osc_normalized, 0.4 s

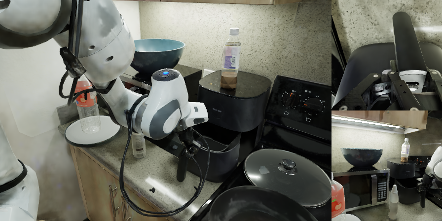R 537 -3 118, 36 -1 -93, 7 100 1, 34. Camera -13 -332 618, 70 54 -46, 61 -79 0

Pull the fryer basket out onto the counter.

[-0.253, 0.024, 0.007, -0.004, 0.000, 0.001, 1.00]
